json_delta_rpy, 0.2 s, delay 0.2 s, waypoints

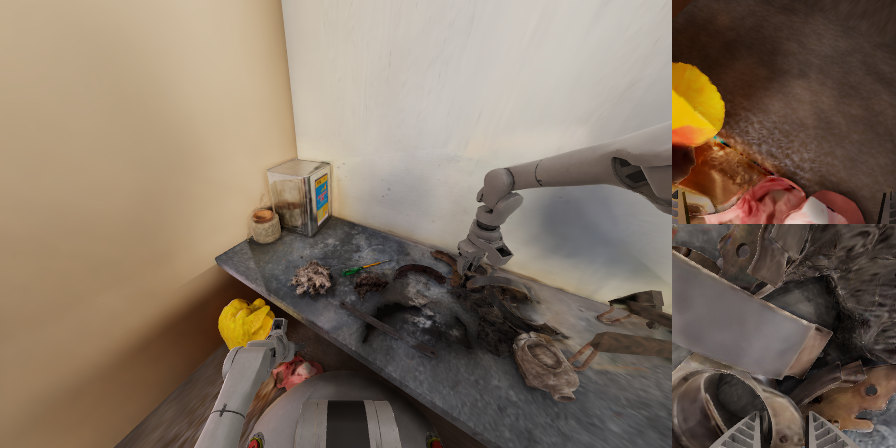R 573 -480 51, 15 -16 -98, -20 96 -19, 26. L 435 217 -237, 50 -2 -87, -1 -100 2, 119. Base. Camera 43 24 605, 84 0 -54, 0 -100 0

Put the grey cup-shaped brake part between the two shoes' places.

{"right": {"position": {"x": 10.7, "y": 0.3, "z": 56.6}, "rotation": {"roll": 0.1, "pitch": 0.4, "yaw": 0.5}, "grip": 0.00}, "left": {"position": {"x": 0.3, "y": 0.0, "z": 0.5}}}
